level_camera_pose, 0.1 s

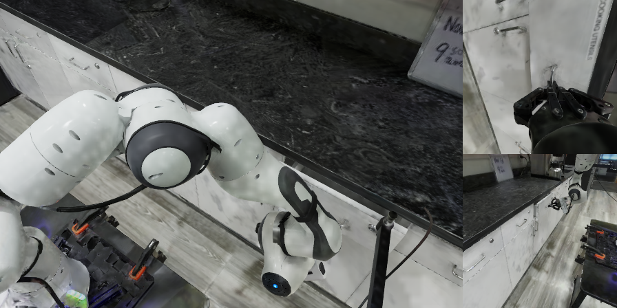R 275 916 507, 52 45 72, 27 -89 36, 8. Camera 790, 0 77 63, 100 0 0
R569729377552545572527411536008

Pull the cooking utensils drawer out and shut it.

R574729383552544573526410536000
